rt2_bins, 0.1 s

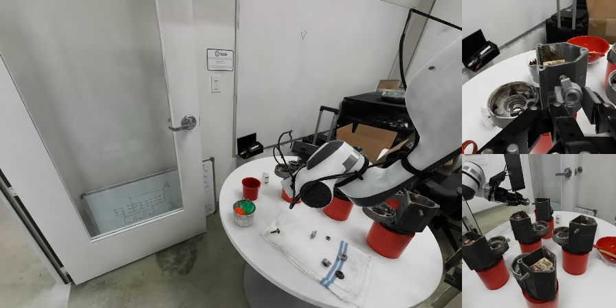R 663 93 222, 52 -79 -31, -85 -52 -11, 22. Camera 333 716 607, 71 -53 -46, -59 -81 2

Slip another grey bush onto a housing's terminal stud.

0 129 127 127 129 128 128 254
